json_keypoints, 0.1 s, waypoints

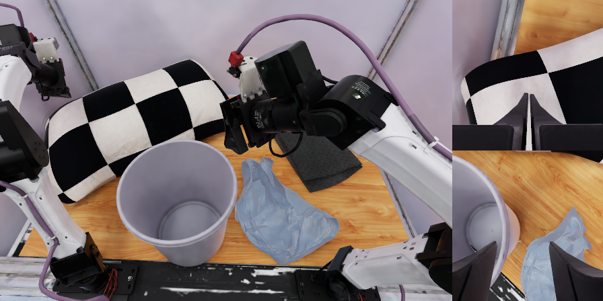R 226 -41 323, 53 57 -62, 67 -73 -10, 56. L 489 499 212, 69 14 -71, 21 -98 1, 0. Camera -124 -25 712, 62 1 -78, 3 -100 1
{"right": {"points": [162.3, -110.1, 398.0, 200.4, -13.4, 327.0, 251.7, -69.3, 319.3]}, "left": {"points": [406.3, 481.9, 296.7, 491.5, 489.0, 211.8, 487.4, 508.5, 211.7]}}

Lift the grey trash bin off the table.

{"right": {"points": [128.5, -103.7, 385.8, 168.8, -8.8, 313.4, 218.0, -66.8, 305.1]}, "left": {"points": [436.2, 509.7, 288.6, 519.6, 526.6, 203.4, 514.1, 545.8, 204.2]}}
